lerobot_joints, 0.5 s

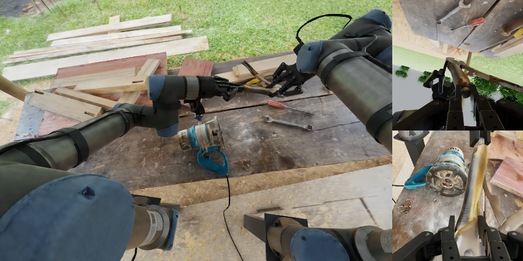R joints -84 -103 -96 -83 134 -113, 516 -198 247, -23 67 -70, 93 37 5, 33. L joints -92 -96 -128 -2 32 204, 488 -70 293, 35 -86 -38, 85 46 -25, 14. Camera 86 -8 784, 40 14 -91, 13 -99 -9
{"right_j1.pos": -83.8, "right_j2.pos": -103.2, "right_j3.pos": -96.2, "right_j4.pos": -83.3, "right_j5.pos": 134.2, "right_j6.pos": -112.9, "right_grip.pos": 38, "left_j1.pos": -91.8, "left_j2.pos": -96.4, "left_j3.pos": -127.8, "left_j4.pos": -1.7, "left_j5.pos": 32.0, "left_j6.pos": 204.3, "left_grip.pos": 16}

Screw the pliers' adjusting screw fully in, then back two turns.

{"right_j1.pos": -83.8, "right_j2.pos": -103.2, "right_j3.pos": -96.2, "right_j4.pos": -83.3, "right_j5.pos": 134.2, "right_j6.pos": -112.9, "right_grip.pos": 0, "left_j1.pos": -91.8, "left_j2.pos": -96.5, "left_j3.pos": -127.6, "left_j4.pos": -1.6, "left_j5.pos": 32.3, "left_j6.pos": 272.3, "left_grip.pos": 0}
